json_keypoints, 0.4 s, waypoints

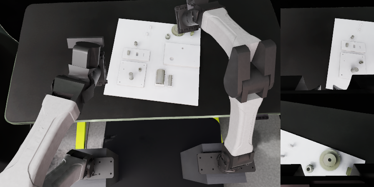R 531 -144 67, 58 12 -81, 19 -98 0, 29. L 295 188 160, 70 1 -71, -1 -100 -2, 25. Camera -8 54 786, 35 -1 -94, -4 -100 0
{"right": {"points": [461.7, -158.4, 164.3, 526.4, -120.4, 67.5, 536.0, -168.6, 67.5]}, "left": {"points": [210.8, 187.5, 245.9, 294.8, 165.6, 160.1, 295.2, 210.7, 160.8]}}

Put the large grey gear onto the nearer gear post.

{"right": {"points": [467.1, -162.3, 172.3, 533.8, -123.8, 76.9, 543.3, -173.1, 76.9]}, "left": {"points": [211.1, 186.7, 246.1, 295.2, 165.1, 160.3, 295.5, 210.3, 161.1]}}
